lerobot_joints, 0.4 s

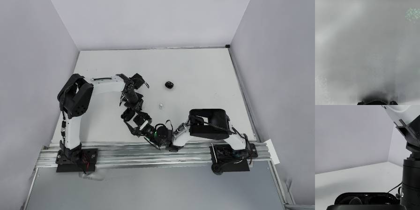R joints 85 129 56 83 34 -14, 143 114 168, 63 76 15, 75 -65 13, 68. L joints -43 121 81 -46 14 -100, 266 100 16, -11 -21 -97, 82 -57 3, 25. Camera -197 -12 876, 49 0 -87, -3 -100 -2
{"right_j1.pos": 84.7, "right_j2.pos": 128.7, "right_j3.pos": 56.3, "right_j4.pos": 83.2, "right_j5.pos": 34.0, "right_j6.pos": -13.9, "right_grip.pos": 72, "left_j1.pos": -42.7, "left_j2.pos": 120.9, "left_j3.pos": 81.4, "left_j4.pos": -46.4, "left_j5.pos": 13.6, "left_j6.pos": -99.6, "left_grip.pos": 27}

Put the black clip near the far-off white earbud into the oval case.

{"right_j1.pos": 84.7, "right_j2.pos": 128.7, "right_j3.pos": 56.3, "right_j4.pos": 83.3, "right_j5.pos": 34.0, "right_j6.pos": -13.9, "right_grip.pos": 61, "left_j1.pos": -42.2, "left_j2.pos": 112.2, "left_j3.pos": 85.5, "left_j4.pos": -57.1, "left_j5.pos": 8.4, "left_j6.pos": -101.2, "left_grip.pos": 22}
